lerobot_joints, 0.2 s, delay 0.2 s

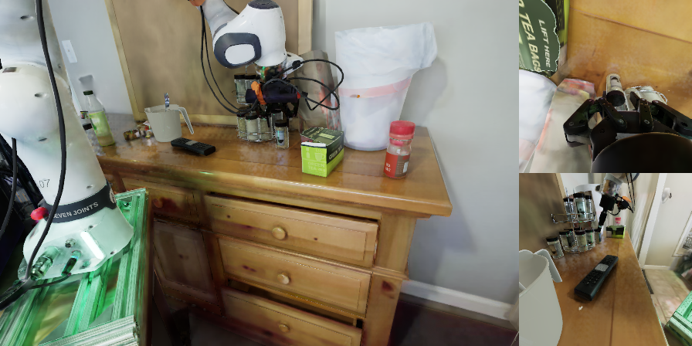R joints 14 8 5 -136 35 157 -70, 531 195 85, 18 32 -93, -86 51 1, 57. Camera 227 -579 348, 25 85 -46, 94 -32 -8
{"j1.pos": 13.5, "j2.pos": 7.6, "j3.pos": 5.0, "j4.pos": -136.1, "j5.pos": 34.6, "j6.pos": 156.9, "j7.pos": -70.4, "grip.pos": 65}

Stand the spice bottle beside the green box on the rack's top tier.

{"j1.pos": 13.5, "j2.pos": 9.3, "j3.pos": 5.1, "j4.pos": -134.3, "j5.pos": 34.9, "j6.pos": 157.2, "j7.pos": -71.0, "grip.pos": 64}
